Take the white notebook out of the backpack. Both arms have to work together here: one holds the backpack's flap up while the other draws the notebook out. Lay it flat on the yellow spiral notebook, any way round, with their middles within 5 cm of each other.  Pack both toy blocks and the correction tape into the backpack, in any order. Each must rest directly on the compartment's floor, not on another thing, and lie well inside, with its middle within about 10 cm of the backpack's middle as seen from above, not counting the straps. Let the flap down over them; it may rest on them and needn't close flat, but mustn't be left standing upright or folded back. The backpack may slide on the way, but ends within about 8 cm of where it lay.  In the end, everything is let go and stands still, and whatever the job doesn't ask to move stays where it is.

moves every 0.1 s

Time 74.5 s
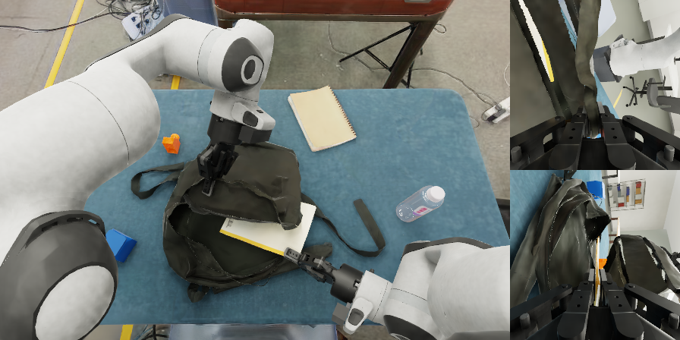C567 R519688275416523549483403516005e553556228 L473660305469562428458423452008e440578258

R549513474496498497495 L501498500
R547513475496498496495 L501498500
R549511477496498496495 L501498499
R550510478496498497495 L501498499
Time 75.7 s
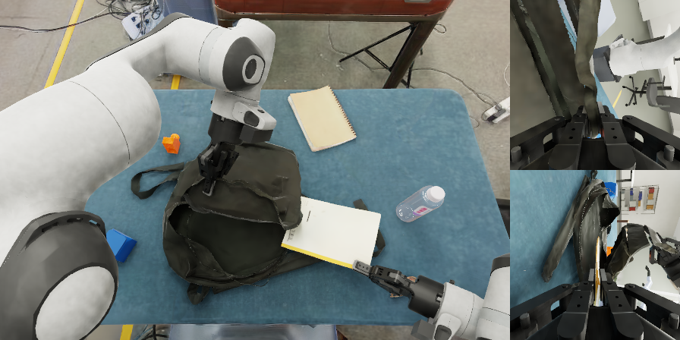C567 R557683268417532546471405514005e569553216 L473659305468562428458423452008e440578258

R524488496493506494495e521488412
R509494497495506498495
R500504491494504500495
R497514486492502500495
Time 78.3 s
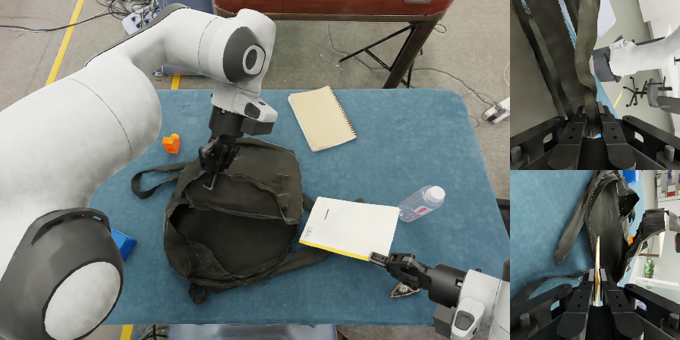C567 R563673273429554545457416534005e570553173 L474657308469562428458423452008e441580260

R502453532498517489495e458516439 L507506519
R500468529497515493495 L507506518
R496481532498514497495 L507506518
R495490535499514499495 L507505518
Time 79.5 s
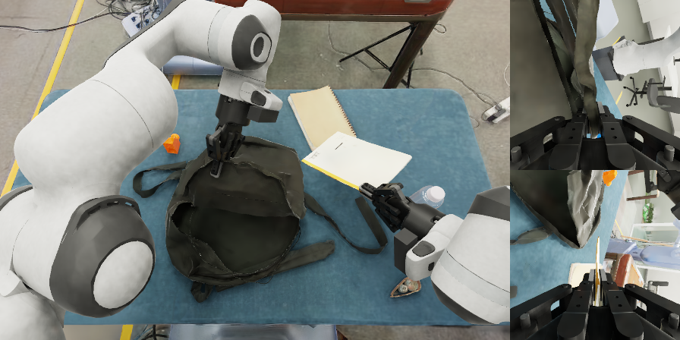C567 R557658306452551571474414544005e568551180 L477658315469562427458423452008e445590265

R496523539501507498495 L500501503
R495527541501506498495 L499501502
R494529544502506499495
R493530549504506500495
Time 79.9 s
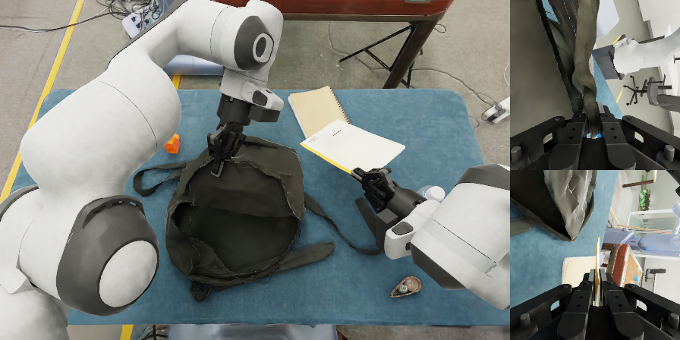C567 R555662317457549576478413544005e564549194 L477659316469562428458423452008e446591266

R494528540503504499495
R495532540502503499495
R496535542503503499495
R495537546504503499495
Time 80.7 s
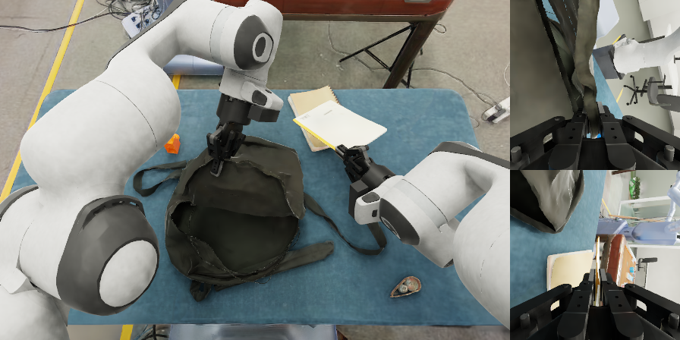C567 R551673337461542582485409540005e555553222 L477659316469562428458423452008e446591266

R496535538503502499495
R495537538503502498495
R495538540503502499495
R495535538503502499495
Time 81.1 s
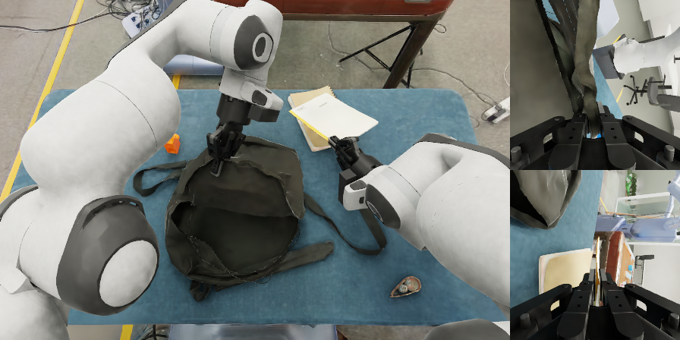C567 R548679347462540583486408538005e551558233 L477659316468562428458423452008e446591266

R494536536501502498495
R493535532
R493532528499501497495
R494530524
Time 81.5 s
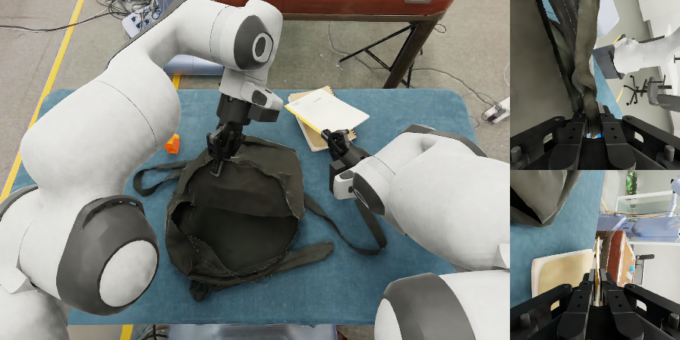C567 R546684355462540583485408538005e548564241 L477659316468562428458423452008e446591266

R497529519e497521526
R499527516e499519523
R501526513498502499495
R503523510499503498495
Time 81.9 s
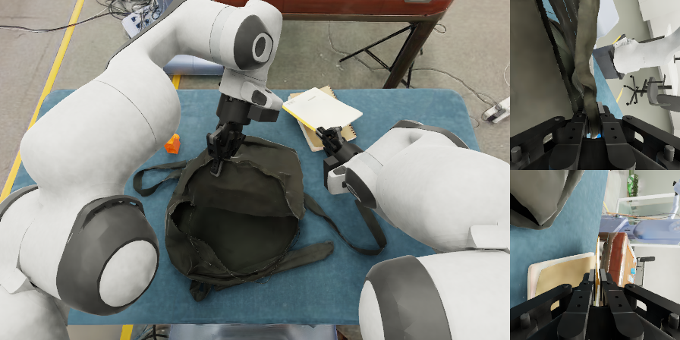C567 R543688358461541583484409538005e547567245 L477659316469562428458423452008e446591266

R505522508499503498495
R505523506499503499495
R505524505499503498495
R505523504499503498495
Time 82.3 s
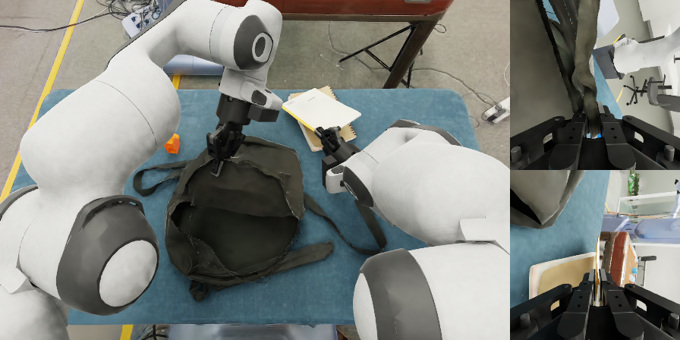C567 R543690359462541583485409538005e546568247 L477659316469562428458423452008e446591266

R505521504
R505518503
R506516503
R506515503
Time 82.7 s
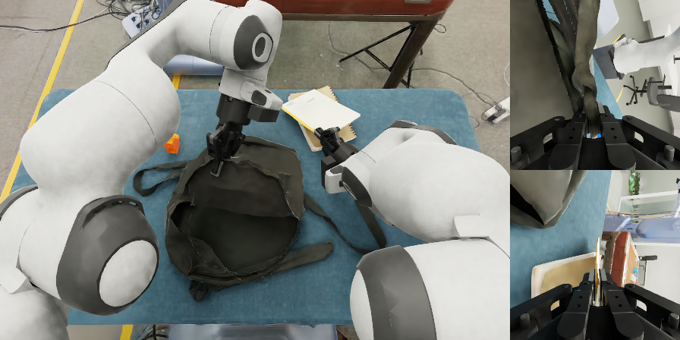C567 R543691360462541583485409539005e546569248 L477659316469562428458423453008e446591266

R506515503
R505514502
R504512501
R503509500
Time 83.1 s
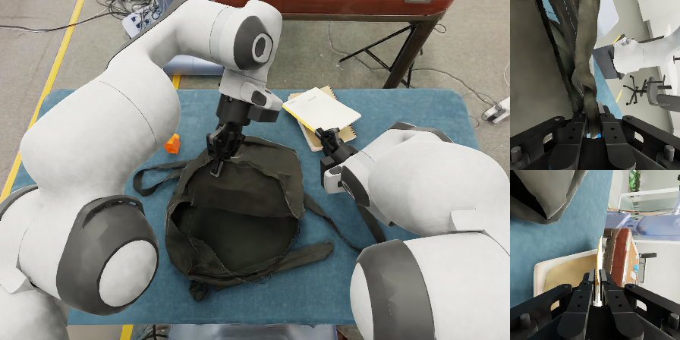C567 R544693361464541584484409538005e547571249 L477659316468561428458423453008e446591266

R502507499
R501506498
R501505498
R501504498
R501504498
R501504498
R501503498
R500503498
R500503498
R500503498
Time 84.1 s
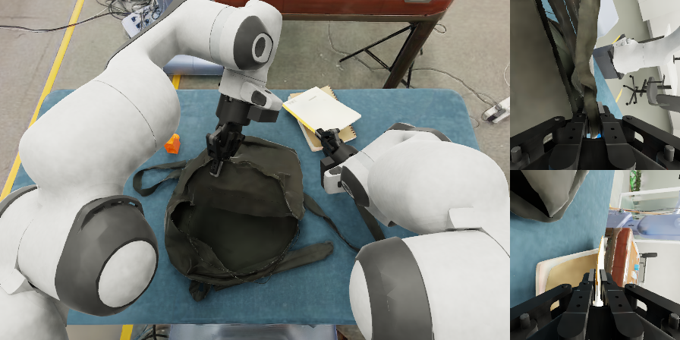C567 R544694361464542584484409538005e547571250 L476658316468561428458423453008e446590266

R500503498
R500502498
R500502499
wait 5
R500505498497500499534
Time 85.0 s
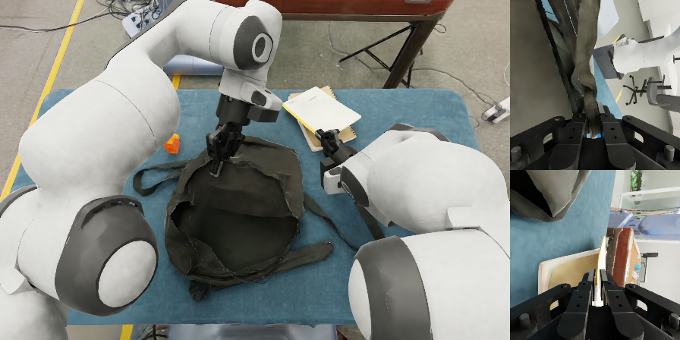C567 R544695360465542583484409539006e547572250 L476658316468561428458423453008e446590266

R500510498494499498534
R500513497492499498533
R495506503494498499524
R492499508496498500515
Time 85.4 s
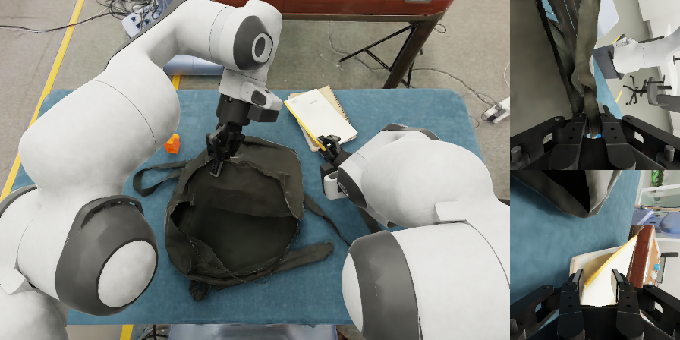C567 R547704356469554578479416549037e546574252 L476658316468561428458423452008e446590266

R491495510496498501506
R492491505498498502500
R495488499500498503500
R498485492502498503500
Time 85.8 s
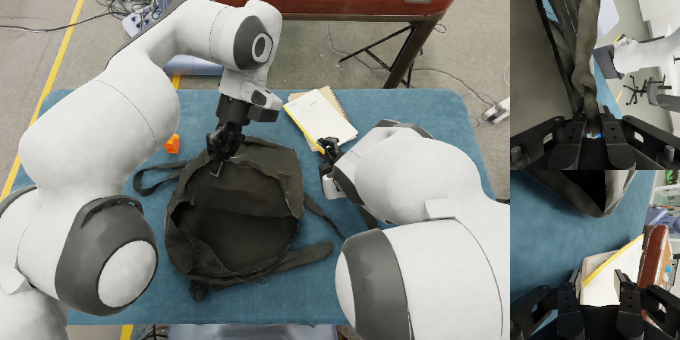C567 R548708355470559575476420555040e545575253 L477658316468562428458423452008e446590266

R500483487502498504500
R502481482503498504500
R503479478503498504500
R504473474503498504500
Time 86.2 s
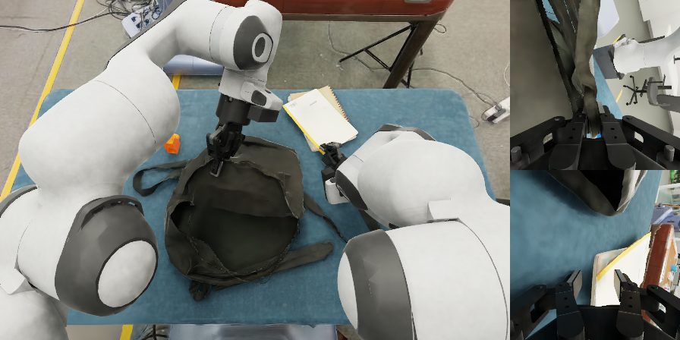C567 R550709351471561574476421557040e545574252 L477658316468562428458423452008e446590266

R504468471502497504500
R504457470501497503500
R503448470500498503500
R499450480502498504500
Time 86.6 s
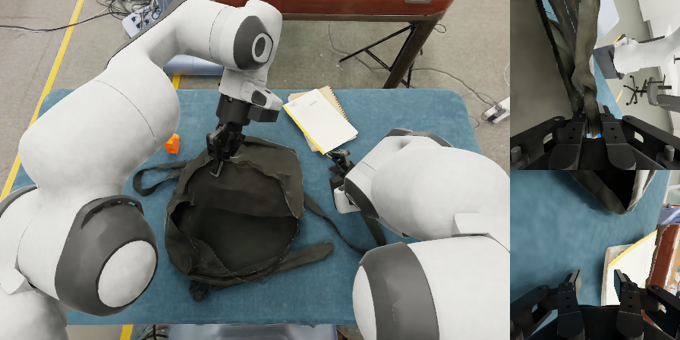C567 R555706343473566570473425560040e547569247 L477658316468562428458423452008e446590266

R494455489504498506500
R491465494505498506500
R490473496505498506500
R491478498504498506500
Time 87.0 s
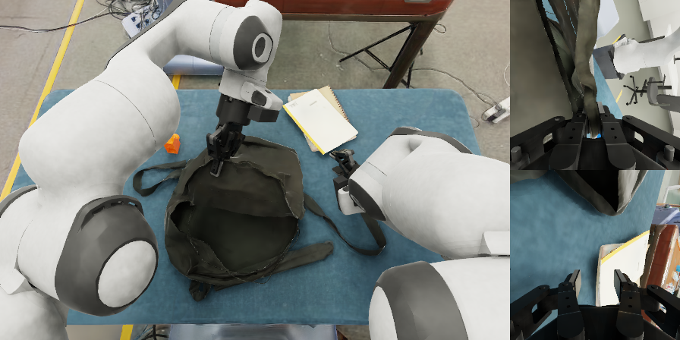C567 R555701341472566570473425560040e548565243 L477658316468562428458423452008e446590266

R491478499504498506500
R491478501505499506500
R493481502505499505500
R495487501504499503500
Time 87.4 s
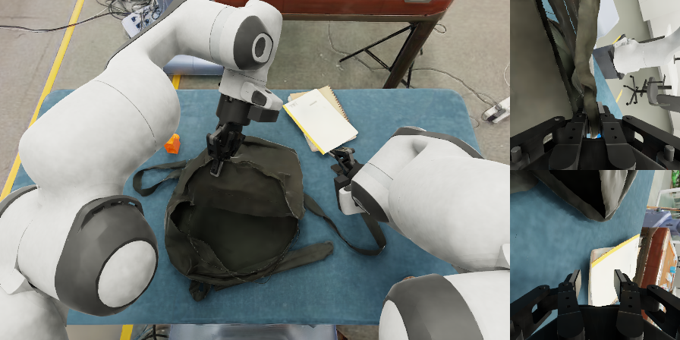C567 R553697341469562572476422558040e549563240 L477658316468562428458423452008e446590266

R499494500
hold
R501503501
R501504502
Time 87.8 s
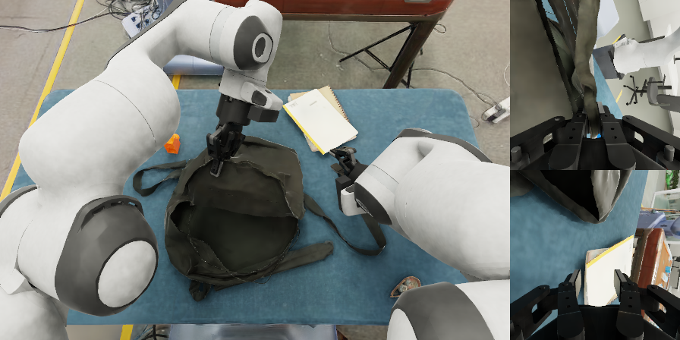C567 R553695340468561573477421556040e550562239 L477658316468562428458423452008e446590266

R500504502
R500504502
R500504502
R500504502
R500503502
R500503502
R500502503
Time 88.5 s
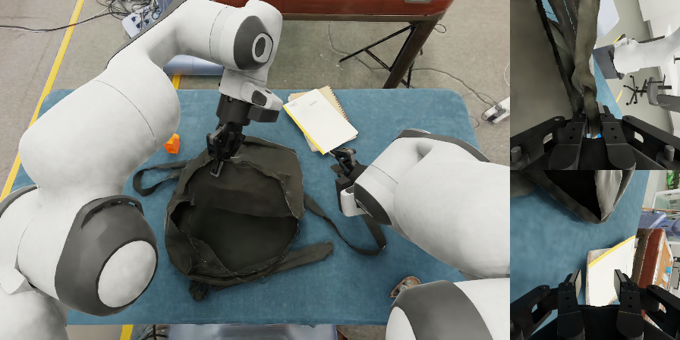C567 R553696340468561572477421557040e550562239 L477658316468562428458423452008e446590266

R500501503
R500500503
R500500503
hold
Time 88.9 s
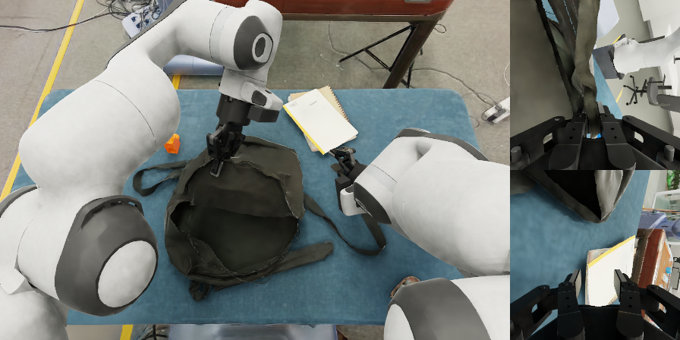C567 R553696341468561572476421556040e550563240 L477658316468562428458423452008e446590266

hold
hold
hold
hold
R500496489500494496525
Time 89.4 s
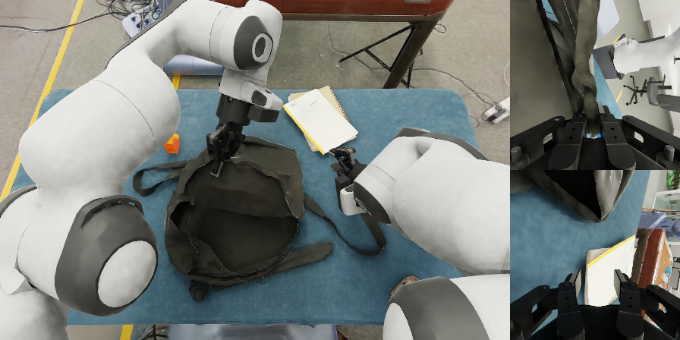C567 R553696341468561572475421556041e550563240 L477658316468562428458423452008e446590266

R501493479500487491525
R501490468499481488522
R502486460499478486513
R502481456500478486505
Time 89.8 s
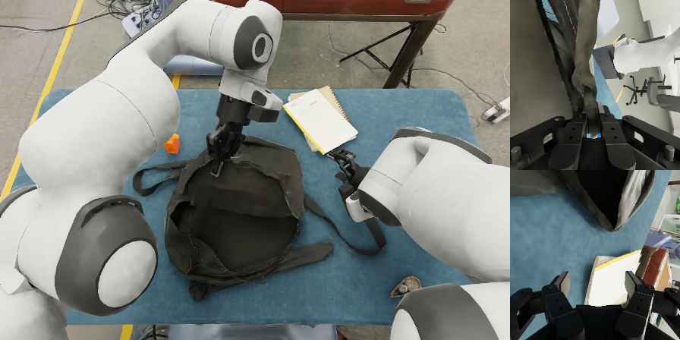C567 R553696336463566566457425550065e551561237 L477658316468562428458423452008e446590266

R502479453500478486500
R502479452500477485500
R501479451500477485500
R501479452501477485500
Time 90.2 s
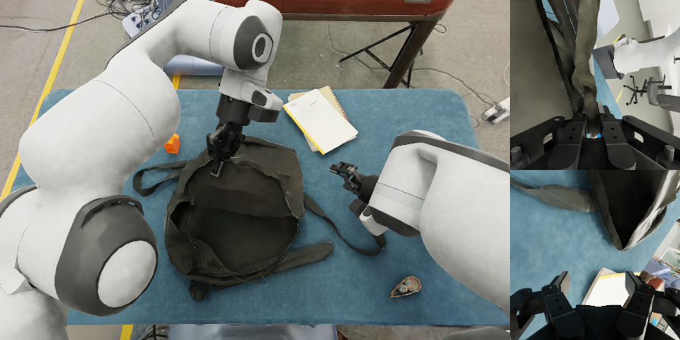C567 R554693325458571556436433537065e553557229 L477658316468562428458423452008e446590266

R501480452501477485500
R502482452501477486500
R503483452502477486500
R504484453503477487500
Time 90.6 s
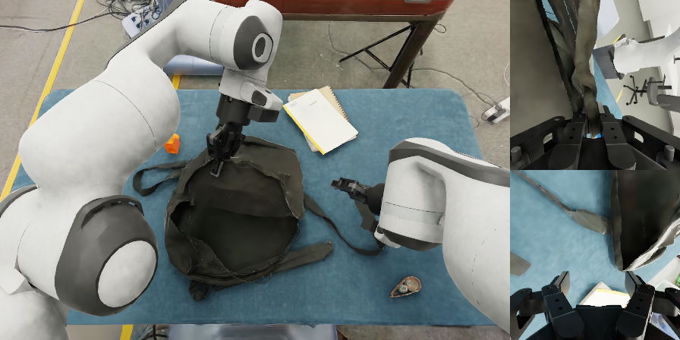C567 R555689315456577546420443519065e556553220 L477658316468562428458423452008e446590266

R505485453504477487500
R506487454504476488500
R507488455505476489500
R508490455506476491500
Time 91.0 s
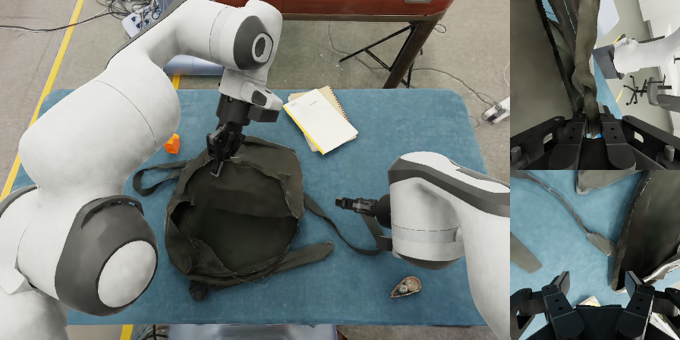C567 R556688305455581537412453496065e559550211 L477658316468562428458423452008e446590266

R509491456507476492500
R508493456507475494500
R507494457507474496500
R506495457508473497500
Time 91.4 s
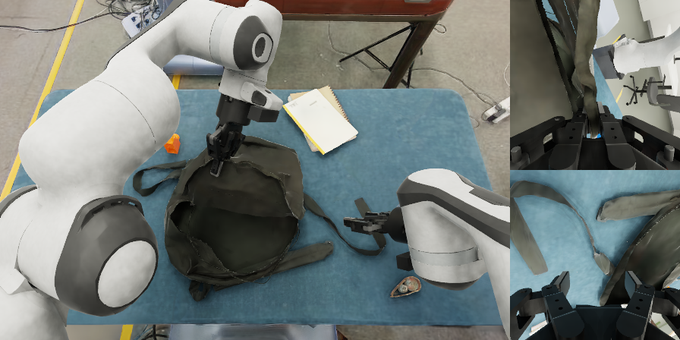C567 R560687295453583530413461471065e562549204 L477658316468562428458423452008e446590266

R507496458508473498500
R506496459508473498500
R506497459508473498500
R506497460508473498500
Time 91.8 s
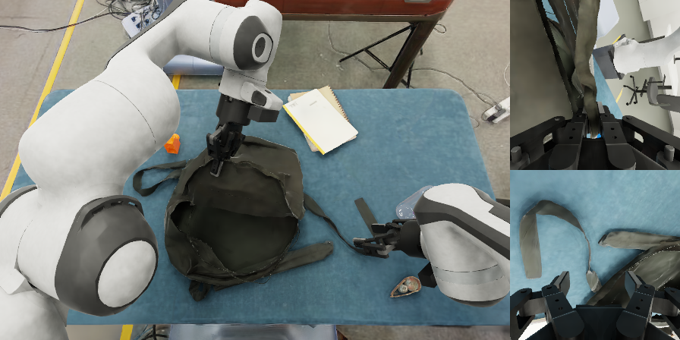C567 R564688285449583522423467446065e565549200 L477658316468562428458423452008e445590266

R506497460509473498500
R507498462509473499500
R508499463509473499500
R510500466509474500500
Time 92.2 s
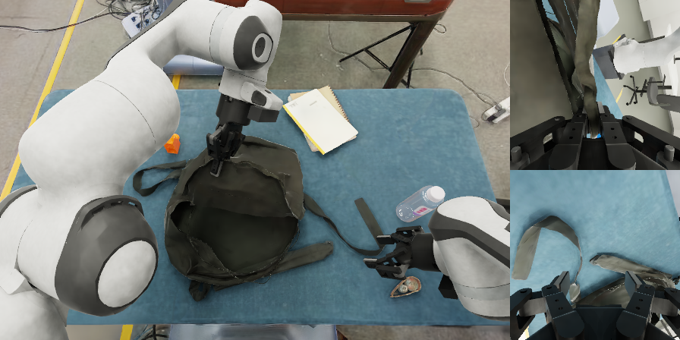C567 R568689276446583513440474424065e566549197 L477658316468562428458423452008e445590266

R513502468508474500500
R516503471508473501500
R520505474508473501500
R525508478508473502500
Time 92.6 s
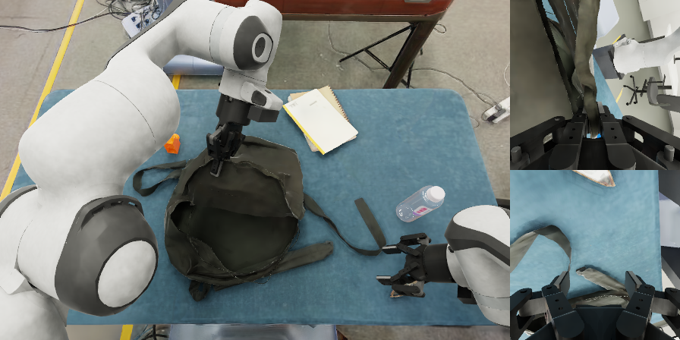C567 R573690268443582507462481409065e567549197 L477658316468562428458423452008e445590266

R530511481507472502500
R534513484506472503500
R537515485505472503500
R538517486504471503500
